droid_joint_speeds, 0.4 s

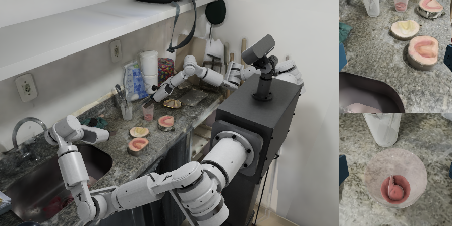R joints -34 73 52 -84 33 75 17, 659 -197 123, 67 24 -70, 34 -94 0, 93. L joints -140 -72 116 -81 -78 78 43, 583 203 204, 22 -82 -53, -97 -26 -1, 93. Camera -210 805 948, 48 -67 -56, -81 -59 0

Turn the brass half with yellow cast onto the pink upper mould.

[0.08, 0.18, -0.29, -0.27, -0.21, 0.07, 0.28, 0.00, 0.00, 0.00, 0.00, 0.00, 0.00, 0.00, 0.00, 0.00]
